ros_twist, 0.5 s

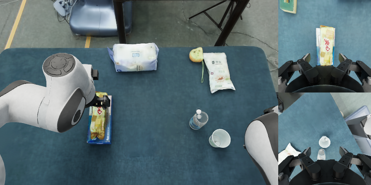R 341 -404 261, 1 0 -100, -82 57 -1, 85. L 477 128 182, 3 2 -100, -1 -100 -2, 85. Camera 239 -51 868, 39 0 -92, -3 -100 -1

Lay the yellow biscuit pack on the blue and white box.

right_twist: {linear: {x: 0.000, y: 0.000, z: 0.000}, angular: {x: 0.00, y: 0.00, z: 0.00}}
right_gripper: {position: 0.085}
left_twist: {linear: {x: 0.000, y: -0.001, z: -0.001}, angular: {x: 0.00, y: 0.00, z: 0.00}}
left_gripper: {position: 0.085}
